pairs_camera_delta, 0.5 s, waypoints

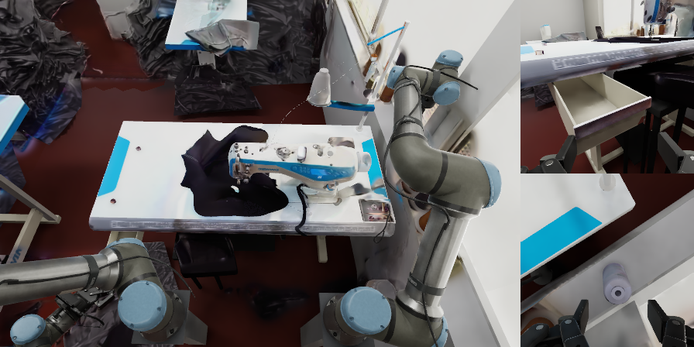R 637 -216 1259, -2 54 84, 51 -71 47, 67. L -556 374 1108, 49 -55 67, 86 44 -26, 88. Camera 1083, 2 -54 -84

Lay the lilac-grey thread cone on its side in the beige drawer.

R: position x=+0 y=+0 z=+0 rotation rx=-0.1 ry=+0.0 rz=-0.1 grip=-1 | L: position x=+0 y=+48 z=-31 rotation rx=+0.1 ry=+0.1 rz=+0.1
